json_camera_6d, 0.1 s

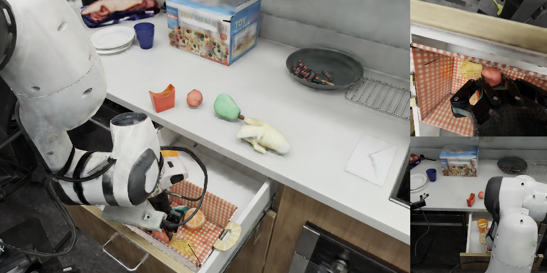R -108 241 843, 10 80 59, -93 -13 34, 42. Camera 811, 0 -75 -66
{"arm": {"position": [-0.108, 0.241, 0.843], "rotation": [-0.345, 0.589, -0.731, -0.933, -0.130, 0.336], "gripper": 0.042}}

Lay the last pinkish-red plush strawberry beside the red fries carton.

{"arm": {"position": [-0.112, 0.209, 0.818], "rotation": [-0.344, 0.593, -0.728, -0.933, -0.128, 0.337], "gripper": 0.002}}
